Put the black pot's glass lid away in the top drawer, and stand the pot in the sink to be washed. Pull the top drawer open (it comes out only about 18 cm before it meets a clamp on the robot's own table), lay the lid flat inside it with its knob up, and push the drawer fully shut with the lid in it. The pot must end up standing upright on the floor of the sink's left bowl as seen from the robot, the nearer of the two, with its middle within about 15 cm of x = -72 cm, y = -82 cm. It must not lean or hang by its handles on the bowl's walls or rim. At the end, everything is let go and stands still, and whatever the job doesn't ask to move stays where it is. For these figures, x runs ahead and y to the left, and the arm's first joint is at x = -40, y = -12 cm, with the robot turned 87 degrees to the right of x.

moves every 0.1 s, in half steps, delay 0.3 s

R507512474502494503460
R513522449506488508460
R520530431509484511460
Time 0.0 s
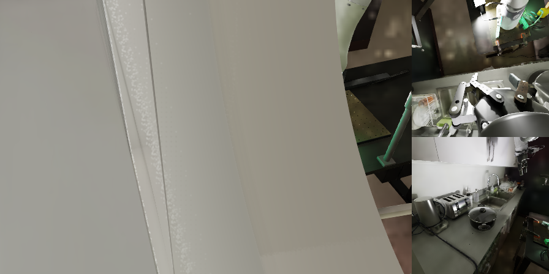C545 R503689574526594522510520402087e606612556

R522528440509484511462
R518528445506486511472
R516530442506486511482
R517528438507486509491
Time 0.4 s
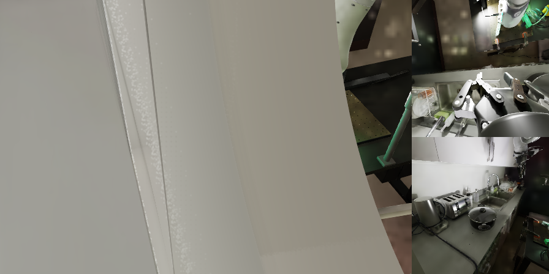C545 R506694564520594527517524405060e611612556

R516526439507486509500
R516526439507486509500
R517528441506486511500
R517528441506486511500
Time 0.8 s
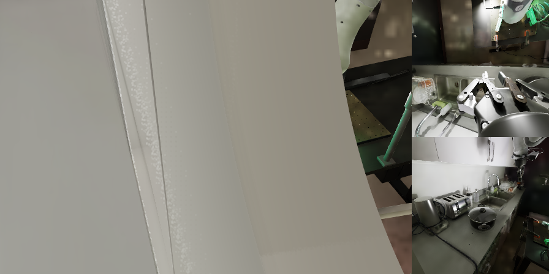C545 R510700550509594534527531409037e618614556

R517528441506486511500
R517526441507486509500
R517526441507484509500
R516526439506484511500
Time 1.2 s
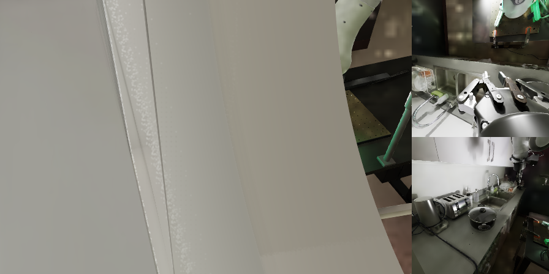C545 R513706537499592539534537414037e622614556

R516528439506486511500
R517528441507486509500
R516528439507486509500
R513528439506486511500
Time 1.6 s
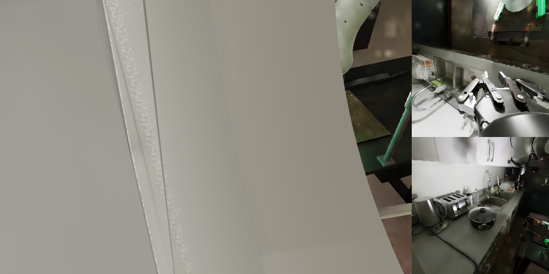C545 R517711524488590542541543420037e622615556

R513528439506486511500
R516526439507486509500
R515528438507486509500
R515526438506486511500
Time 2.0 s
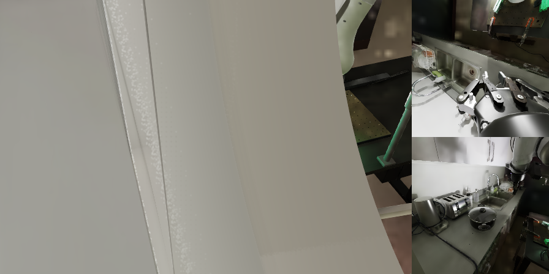C545 R520717512477586545546550427037e621614553

R513526439506486511500
R515526438507486509500
R513526436507486509500
R513528436507486509500
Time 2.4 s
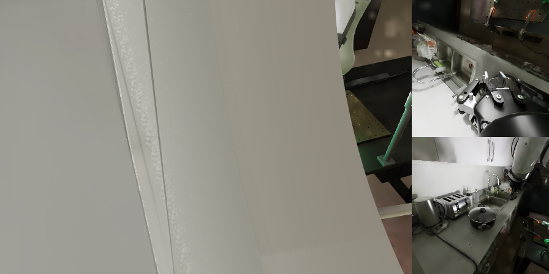C545 R524723499466582546550557435037e616613549

R513526439506486511500
R515528438506486511500
R515528438507486509500
R516532439507486509500
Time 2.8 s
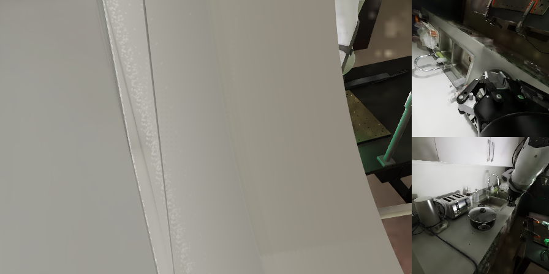C545 R527728486456577546553563444037e608613543

R516532442507484509500
R516536446509484511500
R519540447507484512500
R519544447507484512500
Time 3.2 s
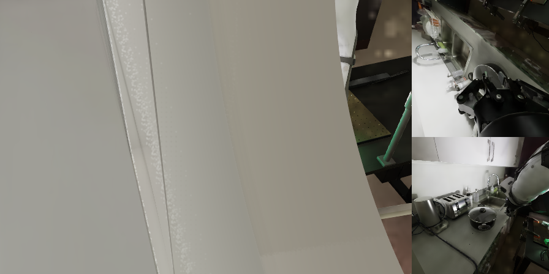C545 R530734475447573544555569452037e598613536

R517546451506484511500
R518548455509484511500
R518550455509484511500
R518554461507484512500
